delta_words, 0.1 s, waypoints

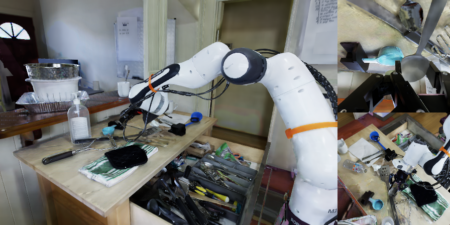R -240 364 957, -64 72 26, -37 1 -93, 41. Camera 464, 1 30 95, 100 -2 0

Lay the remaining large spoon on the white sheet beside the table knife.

R right 3 up 3 near 3 tipaway 0 close 40
